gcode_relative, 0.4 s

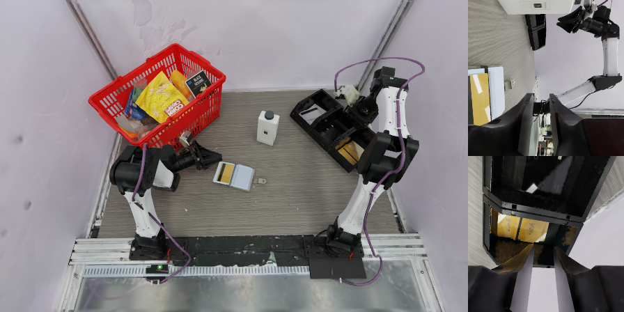R 421 -443 156, 31 11 -94, 75 -64 18, 25. L 319 96 107, 44 -90 -6, 0 -6 100, 20. Camera -171 10 952, 50 2 -86, -1 -100 -3

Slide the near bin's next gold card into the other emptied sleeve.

T1 G91 G1 X-18.0 Y-12.9 Z-2.6 A1.8 B2.0 C-5.8 S26.5
T2 G91 G1 X0.0 Y0.0 Z0.0 A0.0 B0.0 C0.0 S19.8
